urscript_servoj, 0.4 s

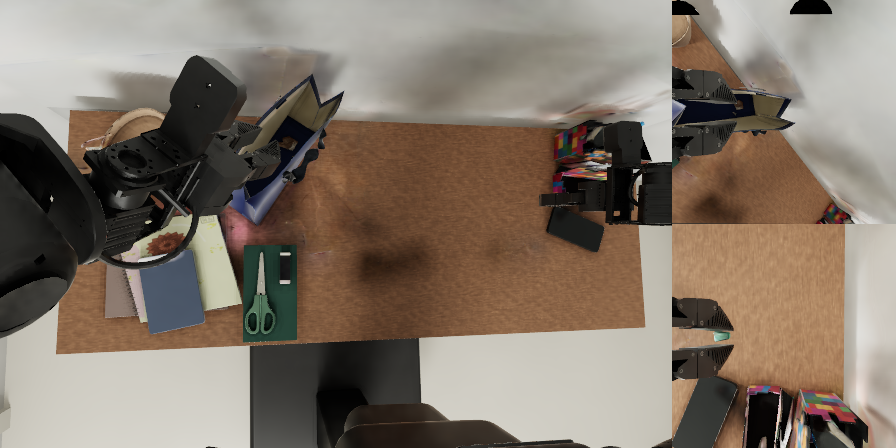R joints -97 -75 101 -94 -143 64 -51, 413 -389 96, 8 1 -100, 3 -100 0, 18. L joints 56 107 90 -111 119 77 12, 450 226 329, 44 -37 -82, -64 -77 0, 23. Camera 301 204 848, 7 -16 -99, -1 -99 16
servoj([-1.6892, -1.3032, 1.7709, -1.6465, -2.5022, 1.1207, -0.8903]) # right
rq_move(214) # right
servoj([0.9828, 1.8675, 1.5699, -1.9391, 2.0784, 1.3395, 0.2010]) # left
rq_move(201) # left

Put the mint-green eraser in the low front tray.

servoj([-1.6074, -1.2726, 1.6003, -1.2805, -2.0683, 1.3418, -0.4588]) # right
rq_move(255) # right
rq_move(197) # left
